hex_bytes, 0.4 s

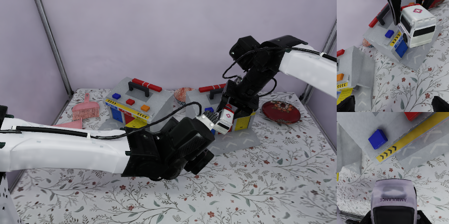R 175 451 538, -36 92 17, 88 39 -27, 44. L 53 451 427, 31 48 82, 72 45 -53, 91. Camera 657, -1 64 77, 100 1 0

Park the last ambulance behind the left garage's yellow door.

633711A007B2744933FFF7F58098047E88008160AD
